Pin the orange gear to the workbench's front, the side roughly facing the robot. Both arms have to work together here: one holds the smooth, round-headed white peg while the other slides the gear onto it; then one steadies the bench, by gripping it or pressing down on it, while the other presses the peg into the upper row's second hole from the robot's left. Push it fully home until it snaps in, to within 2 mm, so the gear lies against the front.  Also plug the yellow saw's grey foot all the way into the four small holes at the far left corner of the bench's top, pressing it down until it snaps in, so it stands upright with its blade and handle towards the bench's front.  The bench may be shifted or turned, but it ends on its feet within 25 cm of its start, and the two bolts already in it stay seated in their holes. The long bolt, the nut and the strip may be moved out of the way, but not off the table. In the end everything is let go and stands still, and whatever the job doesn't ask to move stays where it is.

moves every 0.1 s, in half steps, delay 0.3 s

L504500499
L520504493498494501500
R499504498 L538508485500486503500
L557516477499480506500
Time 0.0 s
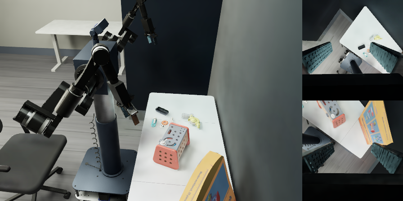C534 R480675457531595495552478417086 L505676702529596497551482416086

L573526468500476507500
L586540456500474507500
L596556442500470507500
L601576428500468510500
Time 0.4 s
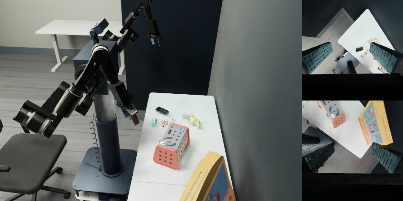C534 R480675457531595495552478417085 L514678699527596500563483424086

L598598413499470508500
L589622398499470508500
L577640384499470508500
L559658372497470510500
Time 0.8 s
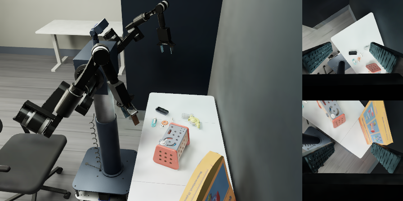C534 R480675457531595495552478417085 L535692685520598505581486443086

L537668366496472508500
L511674360494474509500
L487670360494476509500
L467660364494480509500
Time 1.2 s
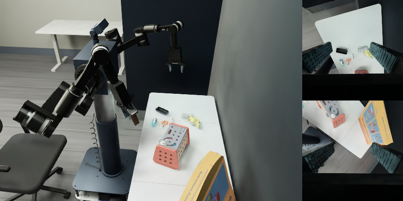C534 R480675457531595495552478417085 L550723660513599507593490466086

L454644373493482510500
L449624389494484509500
L452596411495488506500
L460568433493492505500
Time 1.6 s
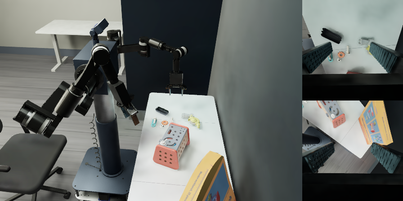C534 R480675457531595495552478417085 L547758632505600504599496485086

L473538462497496502500
L491514487
L499504498
hold
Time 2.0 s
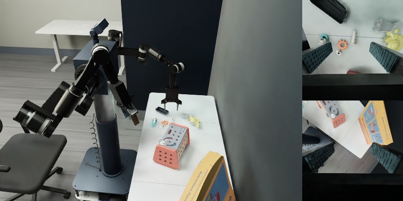C534 R480675457531595495552478417085 L538777614500600500600500494086

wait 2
L510528500498504501500
L521590502498514501500
L520634508500520500500
L505614511501516502500
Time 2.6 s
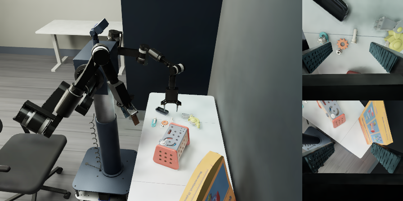C534 R480675457531595495552478417085 L538779614500600500600500494086

L500550507501506502500
L500510503
hold
hold
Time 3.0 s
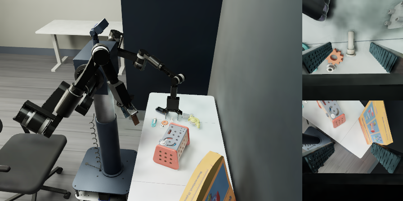C534 R480675457531595495552478417085 L541800615499600500598501483086

hold
L500498500
L503494500500502497500
L503496500500502497460
L500498500500500500460
L500500500500500500460
L500500500500500500460
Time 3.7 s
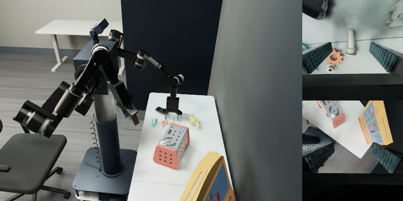C534 R480675457531595495552478417085 L541800615500600500598500481081

L500500500500500500474
L500500500500500500488
L500500500500500500494
L500500500500500500494
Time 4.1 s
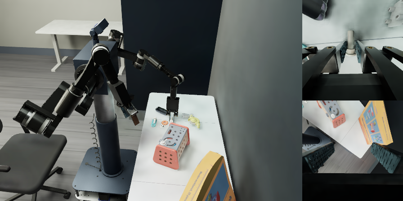C534 R480675457531595495552478417085 L541800615500600500598500481019

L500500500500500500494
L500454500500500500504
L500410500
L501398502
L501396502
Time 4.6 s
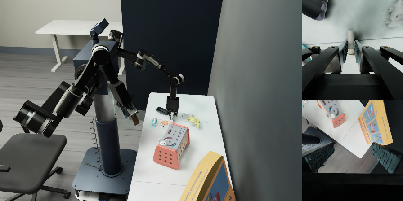C534 R480675457531595495552478417085 L541798615500600500598500481016

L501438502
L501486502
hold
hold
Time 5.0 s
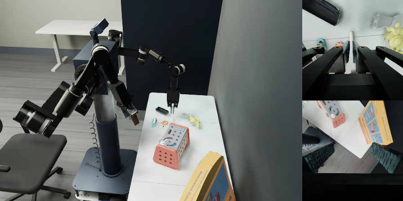C534 R480675457531595495552478417085 L541778615501600500598499481007

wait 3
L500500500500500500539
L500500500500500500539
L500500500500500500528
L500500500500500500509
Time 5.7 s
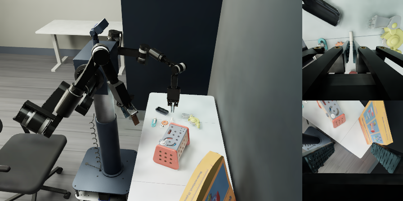C534 R480675457531595495552478417085 L541777615501600500598499481013

hold
hold
hold
hold
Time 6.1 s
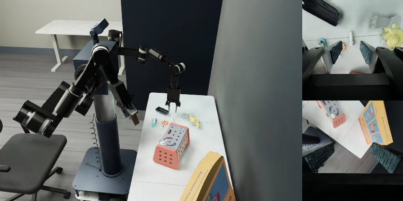C534 R480675457531595495552478417085 L541777615501600500598499481045

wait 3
L505542497500496500500
L505624497498490501500
L497642500500490503500
L493572500
L495514496
hold
hold
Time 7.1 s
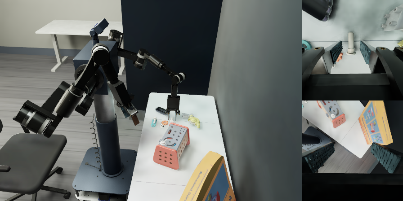C534 R480675457531595495552478417085 L541798615499600500599501487045

hold
L500502500
L502504499
L502504499
L499504498499500498500
L500506500
L500506497
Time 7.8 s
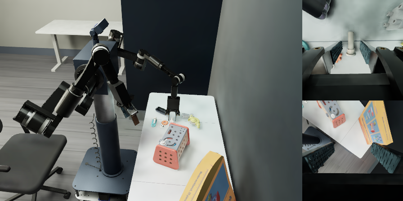C534 R480675457531595495552478417085 L541799615499600500599501487045

L502502499502498499465
L500500500502500499465
L500500500500500500476
L500500500500500500495
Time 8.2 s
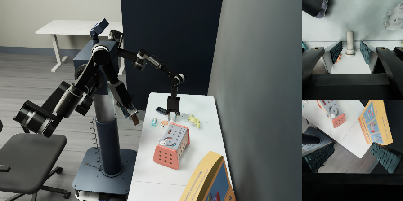C534 R480675457531595495552478417085 L542800615500600500599500488040

L500500500500500500494
L500500500500500500494
L500500500500500500504
hold
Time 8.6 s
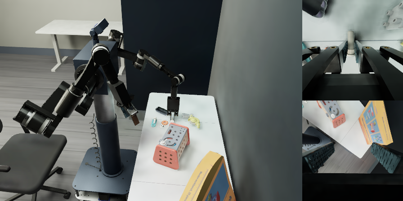C534 R480675457531595495552478417085 L542800615501600500599499488016

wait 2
L500456500
L500412500
L501396502
L502396503
L501442502
L503486500
hold
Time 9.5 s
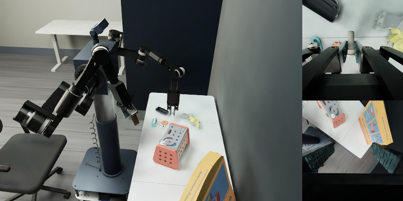C534 R480675457531595495552478417085 L541782614500600500599500487016

hold
L499490481496502498500
L493460434490510490500
L478426379484518482500
L455400340480524475500
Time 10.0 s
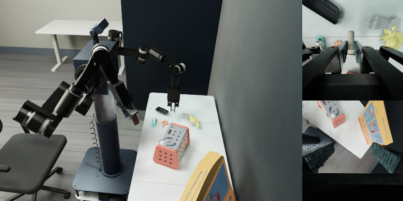C534 R480675457531595495552478417085 L541777614501600500599499487016

L426388327476528473500
L401392340474530474500
L390406365479530478500
L400432404484526484500
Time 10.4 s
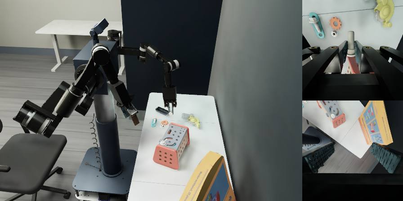C534 R480675457531595495552478417085 L534760587514598486595482475016

L435462446490516490500
L474486481497506495500
L495498496
hold
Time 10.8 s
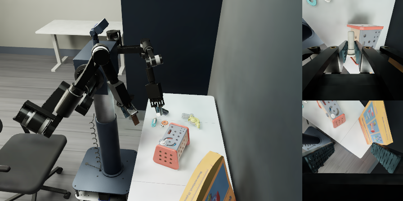C534 R480675457531595495552478417085 L513743562523592468585465461016

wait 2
R506502505
R529512521500496500500
R559526542498490501500
R581542565498486501500
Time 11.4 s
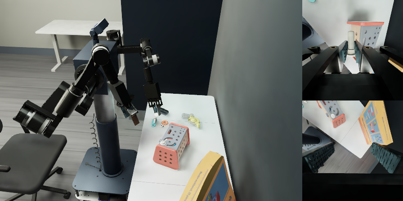C534 R480675457531595495552478417085 L511742560524591467584464461016

R595562592501484502500
R599586619505480504500
R591604646511476505500
R570622668515474507500
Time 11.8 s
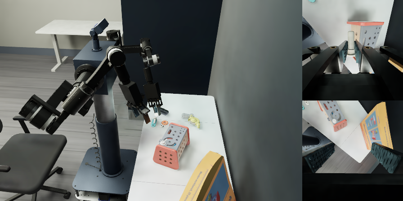C534 R494682468532595497558478421085 L511742560524591467584464461016

R546632686520474508500
R518630695525476511500
R493620691526478513500
R473600676525482511500
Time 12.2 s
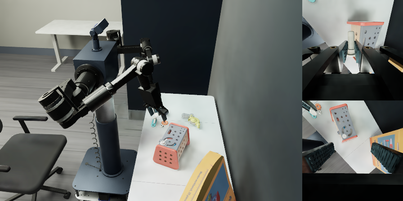C534 R512704501529595511571486431085 L511742560524591467584464461016

R463578649525486511500
R465556613521490509500
R476532566512496506500
R489512525
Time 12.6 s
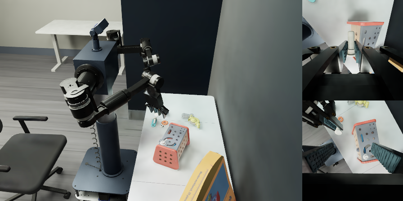C534 R511727539518593533581505441085 L511742560524591467584464461016

R498502504
hold
hold
hold
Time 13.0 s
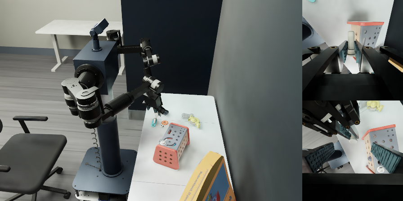C534 R506733552513591540583512445085 L511742560524591467584464461016

R502518506
R507552517497498502500
R507558520495498503500
R499530513
R498506504
hold
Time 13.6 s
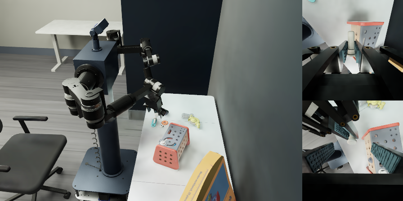C534 R508740554512591539583512445085 L511742560524591467584464461016

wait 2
R502498499500500500474
R502494496500500500474
R500496497500500500460
R500498500500500500460
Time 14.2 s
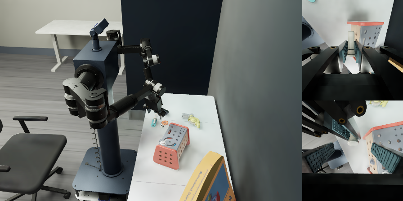C534 R507742555511592538583513445082 L511742560524591467584464461016

R500500500500500500467
R500500500499500498485
R500500500500500500486
R500500500500500500486
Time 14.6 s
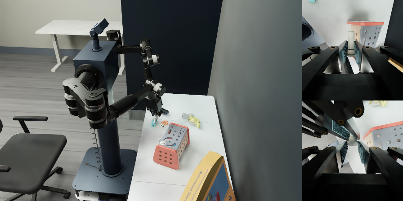C534 R508742555511592539583513445026 L511742560524591467584464460016

R500500500500500500486
hold
hold
hold
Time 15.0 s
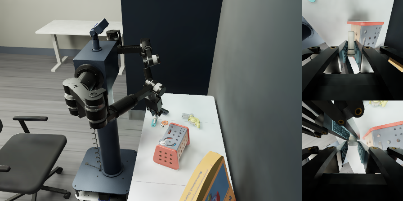C534 R507742555511592538583513445026 L511742560524591467584464461016

hold
L500500500500500500521
L500500500500500500521
L500500500500500500516
L500500500
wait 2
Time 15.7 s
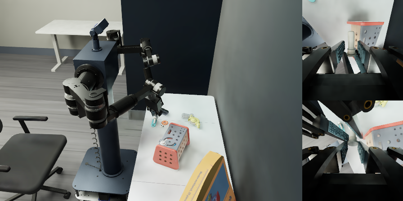C534 R507742555511592538583513445026 L511742560524591467584464461034

hold
L495480506
L490460514
L490452517500500500525
L488450518500500500525
L494466512500498500540
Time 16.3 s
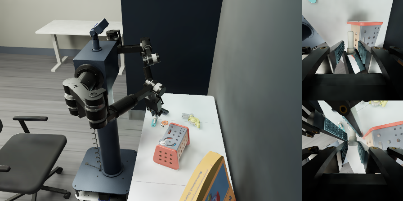C534 R507742555511592538583513445026 L511739561524591467584464460035

L497484507500498500529
L500494503500500500519
L500498500500500500506
hold
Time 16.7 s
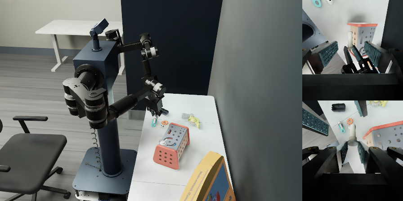C534 R507742555511592538583513445026 L509731564524591467585464461072

hold
L518516512502498503500
L558560547511494509500
L590622596522490517500
L590676644530488525500
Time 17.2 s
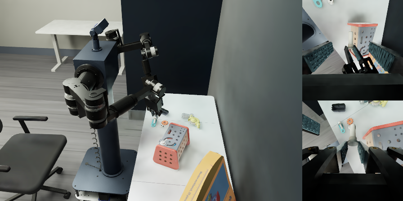C534 R507742555511592538583513445026 L509731565524592468585464461083

L558702675536490531500
L519684668534492530500
L494622617522494521500
L494548546509498509500
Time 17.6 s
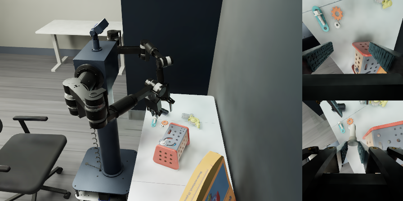C534 R507742555511592538583513445026 L526760588512598486591483461083

L499510508
hold
hold
hold
